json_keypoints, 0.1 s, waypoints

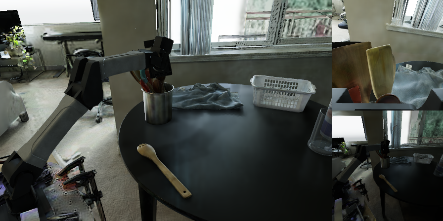R 638 181 199, 57 76 -32, 82 -56 13, 41. Camera 25 -575 518, 58 68 -46, 76 -65 -2
{"arm": {"points": [569.6, 89.9, 238.0, 612.5, 198.1, 195.5, 662.9, 163.8, 203.5]}}

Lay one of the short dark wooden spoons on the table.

{"arm": {"points": [543.8, 77.9, 298.5, 596.3, 182.4, 262.9, 633.8, 156.2, 271.6]}}
